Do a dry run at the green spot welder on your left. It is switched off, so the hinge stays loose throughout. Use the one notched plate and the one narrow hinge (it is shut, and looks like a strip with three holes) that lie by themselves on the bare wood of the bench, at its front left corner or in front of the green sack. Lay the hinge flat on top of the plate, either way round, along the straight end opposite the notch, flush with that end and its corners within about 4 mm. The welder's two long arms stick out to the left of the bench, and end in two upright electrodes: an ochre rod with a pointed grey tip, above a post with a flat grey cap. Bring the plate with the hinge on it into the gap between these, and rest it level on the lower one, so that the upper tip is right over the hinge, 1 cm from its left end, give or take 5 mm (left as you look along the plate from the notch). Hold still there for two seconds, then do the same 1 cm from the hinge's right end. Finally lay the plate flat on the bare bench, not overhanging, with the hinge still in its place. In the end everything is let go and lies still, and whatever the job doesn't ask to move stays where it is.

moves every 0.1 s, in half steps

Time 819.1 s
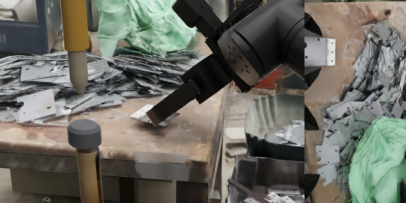C523 R536573528439576521533500594076e647526552 L498594457437567539553500585056e574552360

L493514495
L496516497
L499516498
L499512498
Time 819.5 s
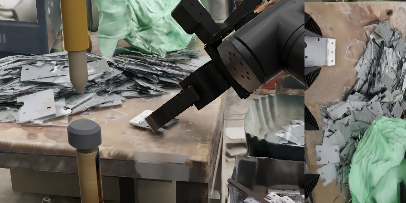C523 R536573528439576521533500594076e647526552 L497597456437567539552500585056e575553360

L499510498
L496508497
L496506497
L496504497
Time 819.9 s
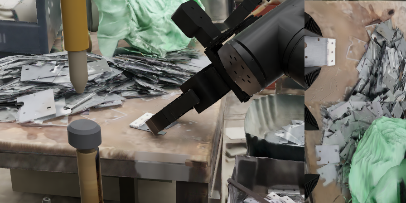C523 R536573528439576521533500594076e647526552 L497598457437567539552500585056e575553360

L496502497
L496502497
L496502497
L498502496
L499502498
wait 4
L499502498500502500514
hold
L499500498500500500508
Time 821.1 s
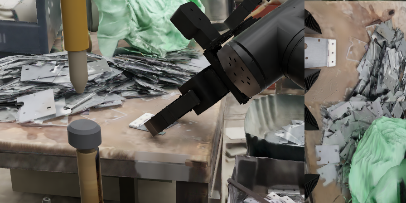C523 R536573528439576521533500594076e647526552 L497598456437567539552500585066e575553360

hold
L501496502500500500508
L501496502500500500509
L504478500500500500507
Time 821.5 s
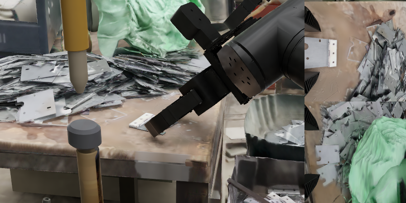C523 R536573528439576521533500594076e647526552 L498598456437568538552500585074e575553359

L510460497
L528438480501500502513
L547426465501500502512
L545442469501500502510
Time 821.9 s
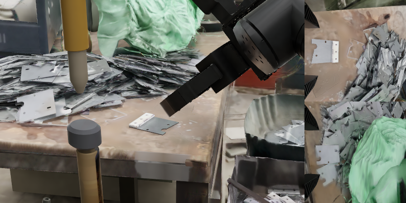C523 R536573528439576521533500594076e647526552 L505587452437568539552500585085e577552355

L533460477
L517484486
L503494494
L500500496
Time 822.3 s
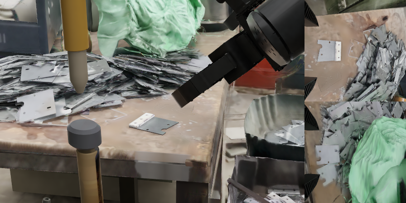C523 R536573528439576521533500594076e647526552 L508583450437567539552499585087e578552352

L498498496
L498498496
hold
hold
hold
